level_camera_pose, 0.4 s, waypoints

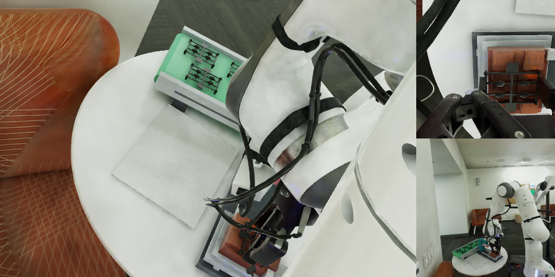R 353 632 427, -2 100 3, 35 -2 94, 62. Camera 702, 30 69 66, 92 -40 0
R588658357498600503535498594062

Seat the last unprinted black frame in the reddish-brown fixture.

R589658359498600503535498594021
